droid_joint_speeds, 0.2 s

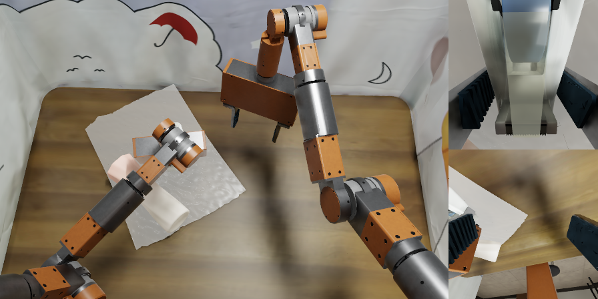R joints 152 -110 -87 -45 -7 116 35, 505 -70 186, -17 6 -98, -35 -94 1, 88. L joints -105 -106 130 -78 13 92 -51, 497 122 28, 23 5 -97, 16 -99 -1, 53. Camera 59 -18 1055, 41 1 -91, 4 -100 0

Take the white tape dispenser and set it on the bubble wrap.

[0.00, 0.00, 0.00, 0.00, 0.00, 0.00, 0.00, 0.00, -0.01, 0.00, 0.00, 0.03, 0.00, -0.04, -0.01, 0.86]
